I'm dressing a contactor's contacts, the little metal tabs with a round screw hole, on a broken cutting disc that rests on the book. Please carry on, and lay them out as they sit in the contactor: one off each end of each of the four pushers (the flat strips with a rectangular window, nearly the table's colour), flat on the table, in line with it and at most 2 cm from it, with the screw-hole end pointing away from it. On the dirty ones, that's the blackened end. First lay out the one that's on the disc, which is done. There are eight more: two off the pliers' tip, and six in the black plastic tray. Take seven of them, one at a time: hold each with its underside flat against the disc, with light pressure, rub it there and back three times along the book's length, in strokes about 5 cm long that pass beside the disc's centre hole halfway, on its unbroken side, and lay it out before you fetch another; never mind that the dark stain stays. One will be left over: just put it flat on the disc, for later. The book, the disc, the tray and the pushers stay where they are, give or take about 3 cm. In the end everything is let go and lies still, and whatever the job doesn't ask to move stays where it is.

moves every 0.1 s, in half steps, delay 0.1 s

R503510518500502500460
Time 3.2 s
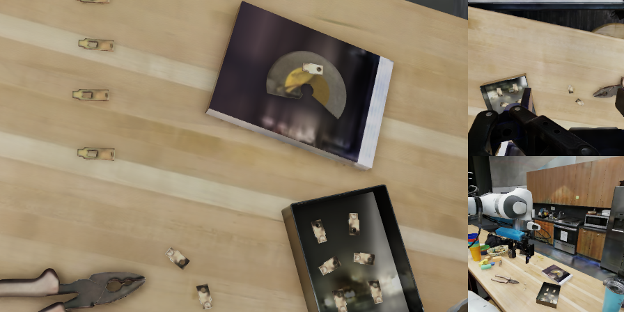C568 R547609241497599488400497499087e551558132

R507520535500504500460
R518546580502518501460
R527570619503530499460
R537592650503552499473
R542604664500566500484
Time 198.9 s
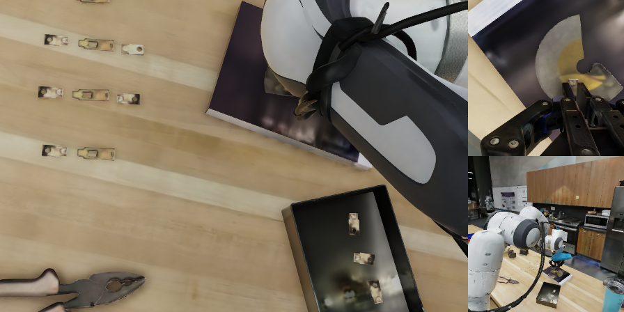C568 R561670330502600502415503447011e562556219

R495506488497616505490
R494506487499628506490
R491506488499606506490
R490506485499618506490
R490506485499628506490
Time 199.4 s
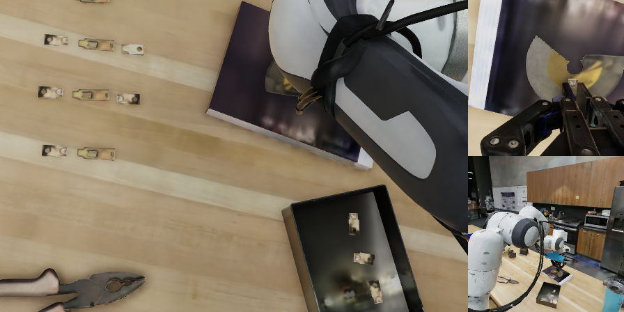C568 R563670330503600501400503507011e561556219

R488506486499606506490
R490506482499618506490
R491506480499628506490
R488508481499606506490
R490508478499616506490
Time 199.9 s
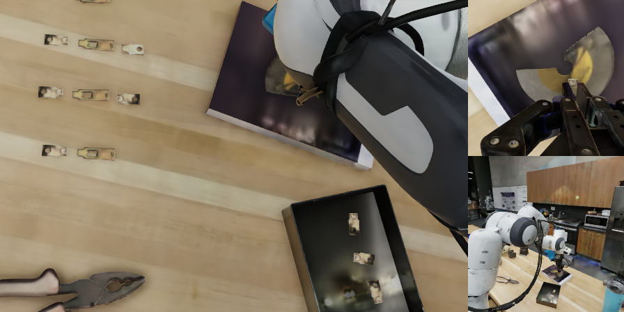C568 R566670330503600501437501578011e559556219

R493508477499634509490
R499508474499650509490
R495506474499616506490
R499506474499620506490
R501506470499634506490
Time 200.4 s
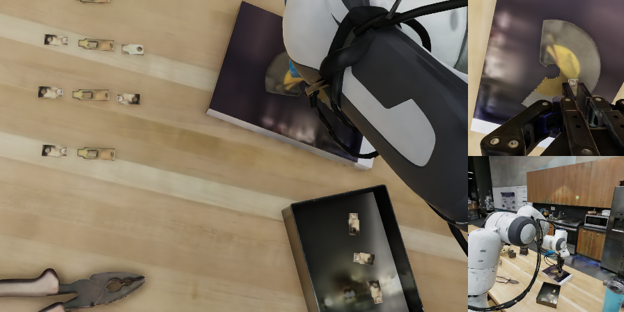C568 R568670329503600501509499600011e558556219

R507506469499650506490
R501506470498616508490
R498508471498622508490
R497508470498634508490
R491506472498606508490e477492491
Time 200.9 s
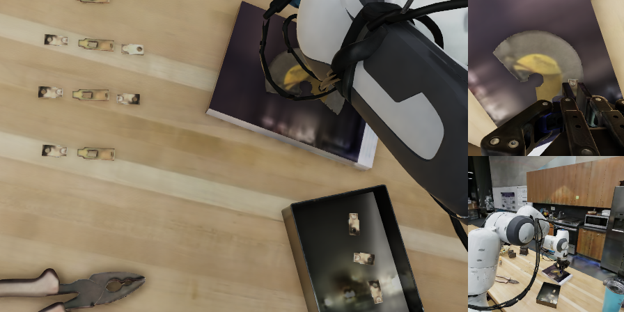C568 R572670329502600502574497568011e557556219

R486506473496568507490e478492489
R480506474496532507490
R478506475497516505490
R476506474496510507490
R476506474496508507490
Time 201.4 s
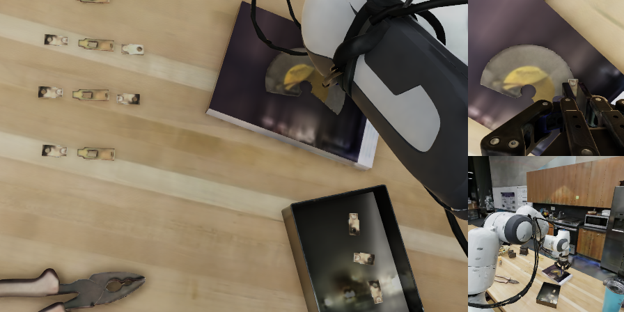C568 R573670328503600502592497539011e556556219

R476506474496508507490
R476506474496508507490
R472506481496456507490
R466506487494412506490
R466506487494412506490
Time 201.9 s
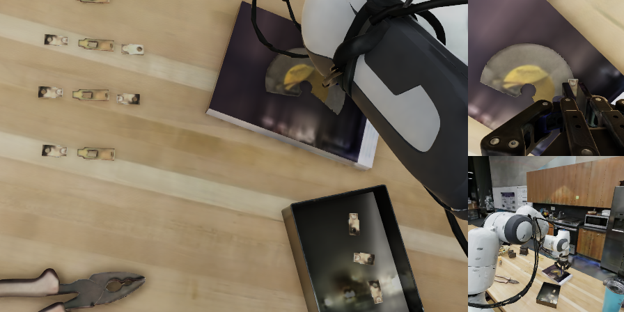C568 R573670328503600501588497547011e556556219

R457506486494390506490
R451506485495376504490
R455506485495398504490
R453506481496386502490
R451506480496374502490
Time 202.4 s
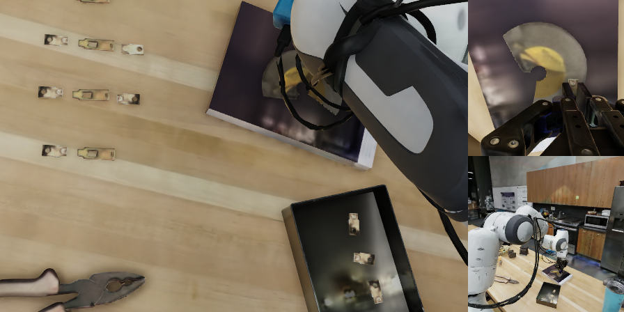C568 R570670329501600501538498592011e556556219

R457506479496396502490
R455506478496384502490
R456506476497374501490
R460506477497396501490
R461506475497384501490
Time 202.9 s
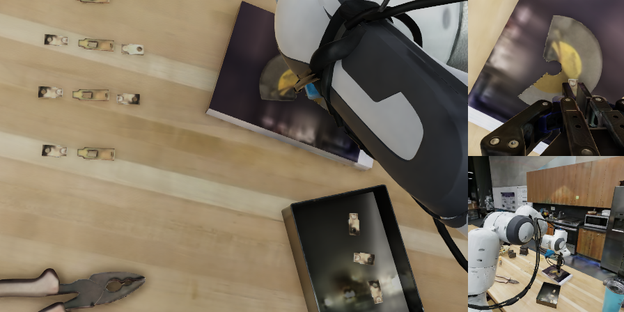C568 R565670329500600501465499594011e556556219

R461506475497376501490
R466506475497396501490
R466506475497384501490
R466506475497376501490
R470506475499396502490
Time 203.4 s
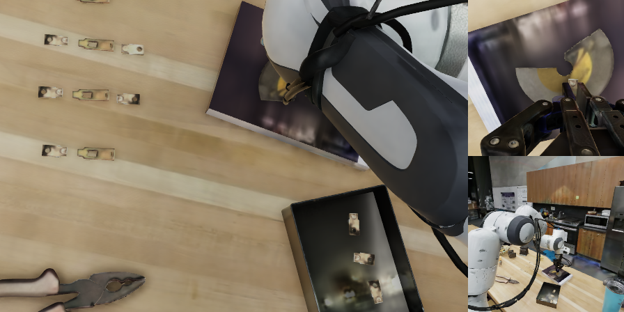C568 R562670328501600500412501547011e557555219

R469506474499384502490
R469506477499374502490
R472506476497394501490
R469506477498382499490
R468506479498374499490
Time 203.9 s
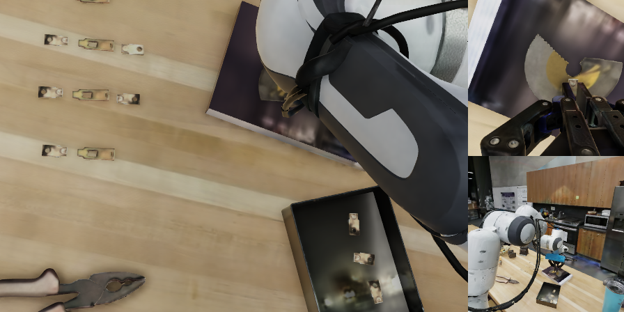C568 R559670328500600500403501475011e558555218

R470506480499396502490
R468506479499384502490
R470506480497376501490e492494490
R472506481497396501490
R474506482497434501490
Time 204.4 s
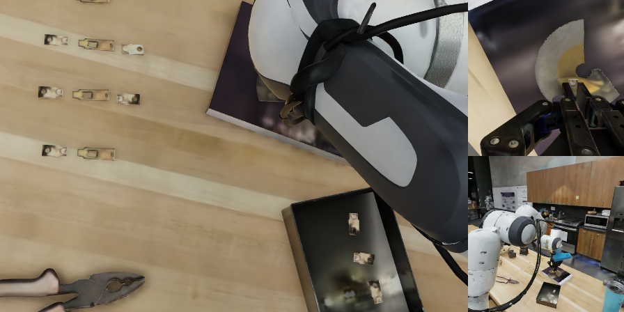C568 R557670327501600501446501416011e559555218

R476506481497468501490
R478506482497486501490
R478506482497492501490
R478506482
R478506482
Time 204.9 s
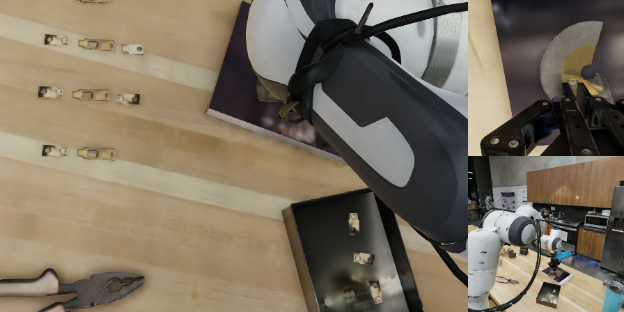C568 R557670327501600501463501407011e559555218

R478506482
R478506482
R473506486499542502490
R473506486499548502490
R468508491499586502490
R468508491499572502490
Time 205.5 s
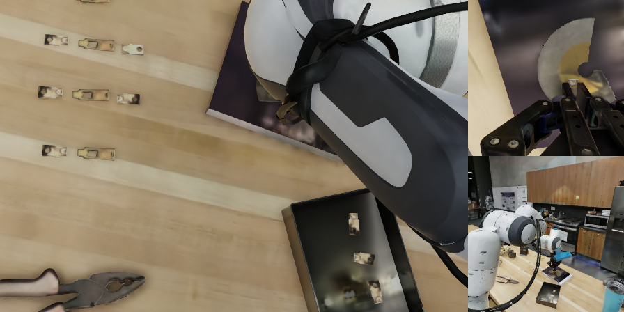C568 R556670327501600501449501414011e558555218

R466508491499596502490
R468508491499576502490
R468508491498598503490
R470508492500578504490
R477508491500604504490
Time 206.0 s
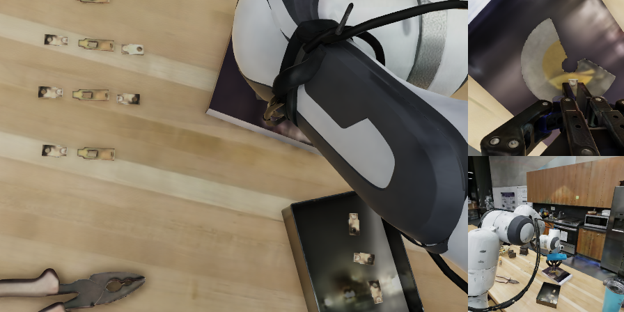C568 R555670327502600501410502457011e556555218

R482508492500620504490
R485508491500606504490
R489508491500620507490
R492508490500628507490
R489508491500608507490
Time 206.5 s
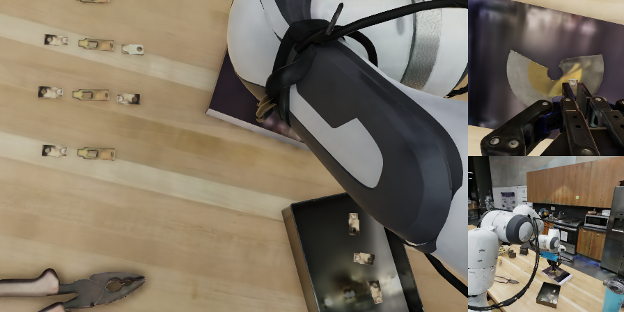C568 R555670327503600500402503518011e555555218

R493508491500618507490
R496508491500628507490
R494508490500608507490
R499508490499618506490
R502508489499630506490
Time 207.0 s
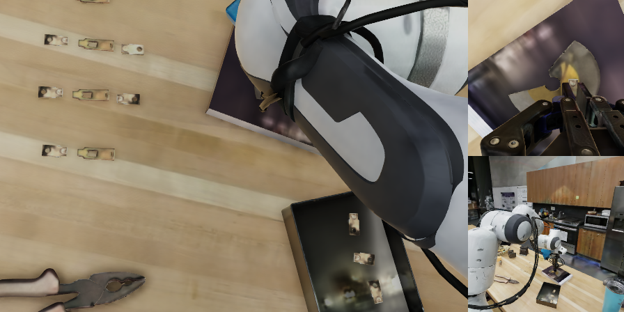C568 R557670327502600500439501579011e554555218

R500508488499608506490
R506508490499618506490
R512508488499634506490
R517508487499650506490
R510508487499618506490
